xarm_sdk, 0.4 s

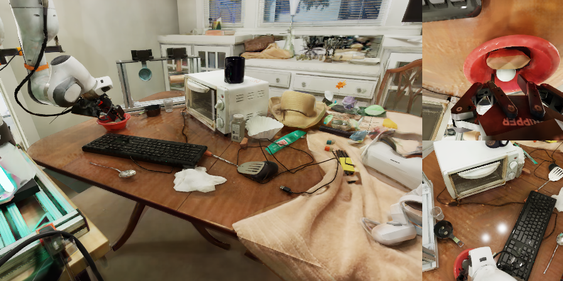R 459 332 37, 52 16 -84, -30 95 0, 54. Camera 11 -654 417, 66 60 -46, 66 -75 -3
arm.set_servo_cartesian([458.8, 331.8, 37.3, -179.9, 33.0, -162.7])
arm.set_gripper_position(521)

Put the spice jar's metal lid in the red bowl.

arm.set_servo_cartesian([458.6, 329.7, 37.2, -179.8, 32.9, -163.0])
arm.set_gripper_position(516)
